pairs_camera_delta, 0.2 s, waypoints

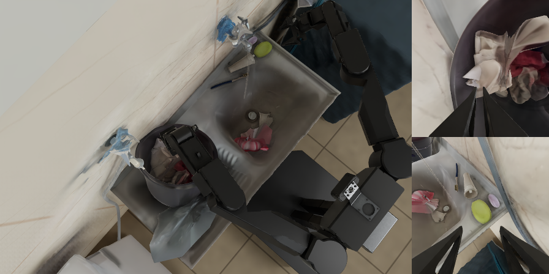R 336 -440 1390, -71 26 66, -20 -97 17, 68. L -140 19 1282, -20 6 98, 50 87 5, 11. Camera 1615, -1 -17 -99

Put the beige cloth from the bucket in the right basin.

R: position x=+0 y=+0 z=+1 rotation rx=-0.6 ry=+0.3 rz=-0.3 grip=+1 | L: position x=-2 y=+3 z=-1 rotation rx=+0.2 ry=-0.1 rz=-0.6 grip=-11
